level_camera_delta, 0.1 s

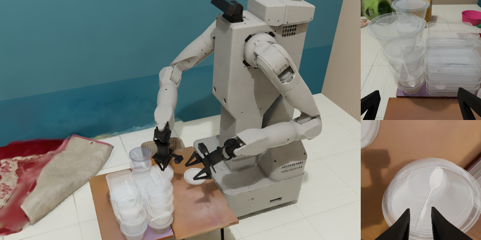R -84 1300 1475, 2 100 -1, -50 0 -86, 25. L 49 1145 1275, -87 37 -34, -36 1 93, 89. Camera 1408, 0 56 83, 100 0 0

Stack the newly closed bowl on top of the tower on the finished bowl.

R509488522501499501501 L500500500500500500500
